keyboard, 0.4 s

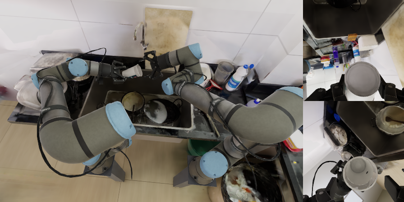R -37 650 610, -85 52 9, 33 65 -69, 87. L -113 697 612, 89 41 18, -12 -18 98, 58. Camera 1008, 2 85 53, 100 -2 0

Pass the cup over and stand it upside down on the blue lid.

L> a7 f15 w6 i3 e2 j3 x40
